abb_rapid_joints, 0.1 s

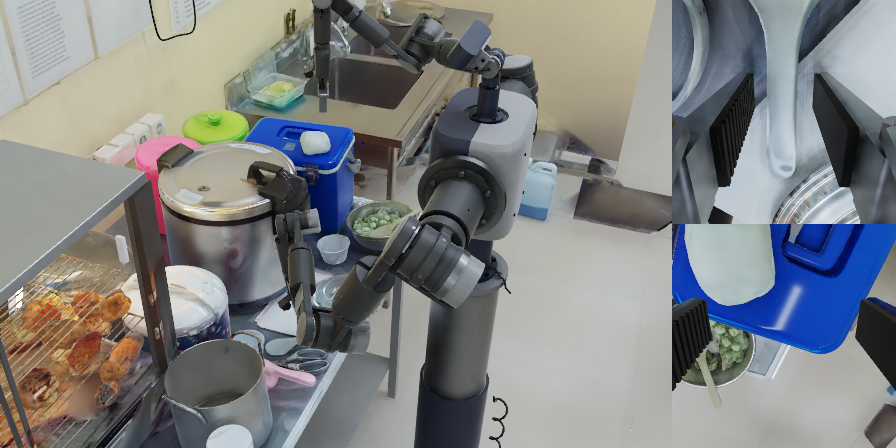R joints -14 56 56 -74 48 130 -10, 567 -467 427, 7 -14 -99, 43 -89 15, 72. L joints -116 -101 151 -78 -27 102 -106, 387 70 42, -16 -4 -99, 65 -76 -8, 33. Camera -258 1454 1426, 31 -76 -56, -93 -38 0
T_ROB_R: MoveAbsJ [-13.5,55.7,55.9,-74.3,48.2,129.5,-10.1], vmax, fine, tool0;
T_ROB_R: g_MoveTo 72.3;
T_ROB_L: MoveAbsJ [-115.8,-100.6,150.8,-78.5,-27.4,101.9,-105.8], vmax, fine, tool0;
T_ROB_L: g_MoveTo 32.7;

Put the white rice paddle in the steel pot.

T_ROB_R: MoveAbsJ [-13.4,56.0,55.6,-74.0,47.9,129.7,-10.0], vmax, fine, tool0;
T_ROB_R: g_MoveTo 74.5;
T_ROB_L: MoveAbsJ [-115.7,-100.4,150.8,-78.6,-27.4,101.7,-105.5], vmax, fine, tool0;
T_ROB_L: g_MoveTo 33.9;
